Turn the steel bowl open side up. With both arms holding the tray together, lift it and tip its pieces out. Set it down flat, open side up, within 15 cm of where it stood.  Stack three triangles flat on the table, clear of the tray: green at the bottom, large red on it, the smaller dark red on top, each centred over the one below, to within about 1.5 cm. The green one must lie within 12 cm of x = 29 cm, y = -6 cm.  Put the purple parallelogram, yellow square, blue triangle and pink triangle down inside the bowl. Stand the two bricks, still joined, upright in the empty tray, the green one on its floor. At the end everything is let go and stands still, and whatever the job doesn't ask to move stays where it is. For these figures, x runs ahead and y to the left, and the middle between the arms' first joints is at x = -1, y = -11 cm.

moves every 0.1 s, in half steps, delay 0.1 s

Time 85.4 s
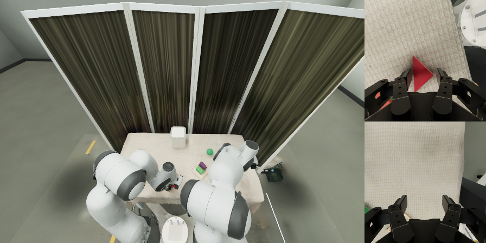C546 R593740356499600500495500400061e522622277 L477782345500600500462500407039e440624303

L498500502500500500465
L500502500500500500468
L500502500500500500468
L500502500500500500468
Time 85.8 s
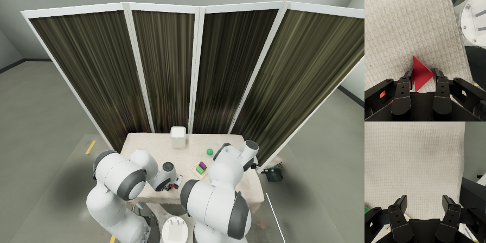C546 R593740356499600500495500400061e522622277 L477782345500600500462500407032e440624303

L500490500
L498480502500498500490
L496458510500476500490
L495444516500456500490
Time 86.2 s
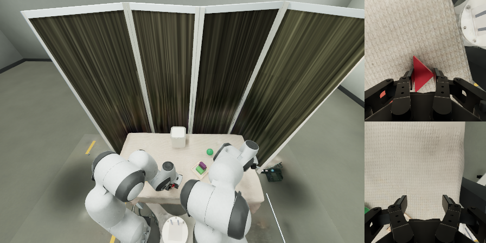C546 R593740356499600500495500400061e522622277 L477780346500600500466500406032e438623301

L493448524500440500490
L491462530500430500490
L490480537500426500490
L492486538500426500490
